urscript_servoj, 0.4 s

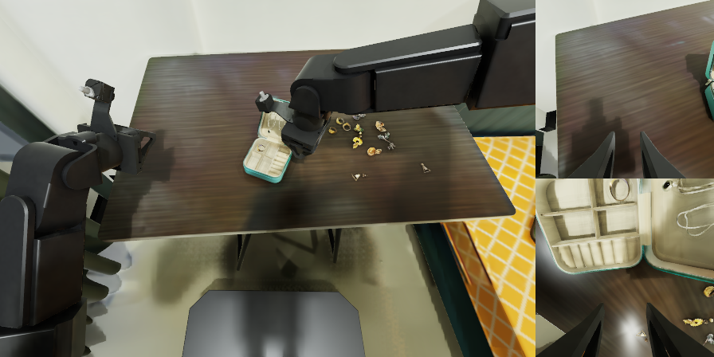R joints -81 21 109 -95 -82 -15 69, 536 -48 75, 6 -2 -100, 89 -46 6, 40. L joints -1 -20 10 119 29 -12 -65, 518 266 126, 79 -21 -57, -26 -97 0, 24. Torso joints 100. Base. Camera 218 26 486, 50 0 -86, 1 -100 0
servoj([-1.4207, 0.3597, 1.9007, -1.6527, -1.4253, -0.2628, 1.2017]) # right
rq_move(153) # right
servoj([-0.0124, -0.3434, 0.1659, 2.0695, 0.5078, -0.2044, -1.1272]) # left
rq_move(194) # left
set_torso([0.100])
set_base([0.000, 0.000, 0.0000])

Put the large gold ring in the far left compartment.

servoj([-1.4260, 0.4425, 1.9010, -1.5738, -1.4431, -0.1078, 1.1724]) # right
rq_move(150) # right
rq_move(193) # left
set_base([0.000, 0.000, -0.0002])
